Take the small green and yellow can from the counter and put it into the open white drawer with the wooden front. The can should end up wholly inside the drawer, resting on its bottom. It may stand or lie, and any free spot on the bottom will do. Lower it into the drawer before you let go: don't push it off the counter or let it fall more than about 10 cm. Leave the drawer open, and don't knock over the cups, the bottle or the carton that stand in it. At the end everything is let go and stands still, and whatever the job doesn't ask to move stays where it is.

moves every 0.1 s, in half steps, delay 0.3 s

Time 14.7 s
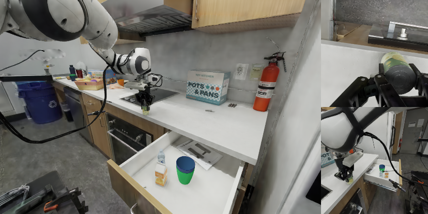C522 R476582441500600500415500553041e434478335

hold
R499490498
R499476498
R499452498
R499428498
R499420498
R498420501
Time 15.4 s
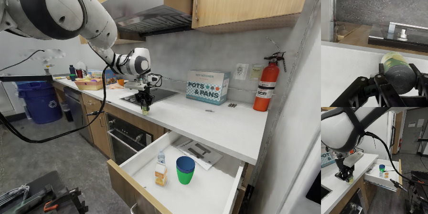C522 R476581441500600500415500553041e434477334

R499440503
R497462505
R498478507
R498484507
R499484509
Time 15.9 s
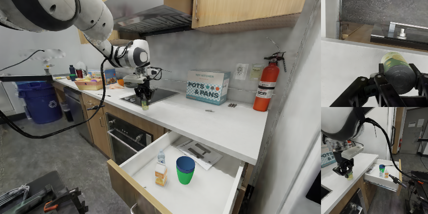C522 R476572440501600500415501553041e432474332

R499484509
R499486511
R497490511
R497496509
R496502508
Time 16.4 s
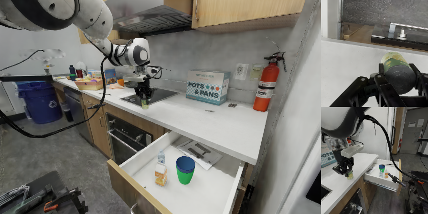C522 R477570439501600499415501553041e432474332

R498506507
R499506504
R501504502
hold
hold
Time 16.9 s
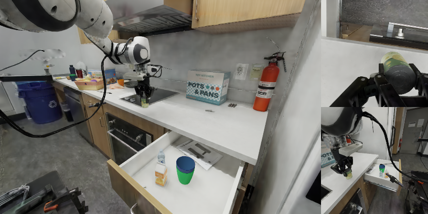C522 R476570441500600499416500554041e432474332

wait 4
R507500481
R514500464
R522500436500502500490
R527498414
R529494399501504497490
R529492392503504497490
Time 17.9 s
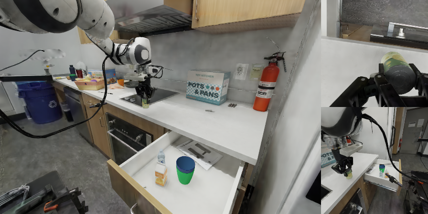C522 R478570439499600499416500554041e433473331

R526494389503504497490
R526494389503504497490
R526496389503504497490
R526496389505506494490
R526498391505506494490
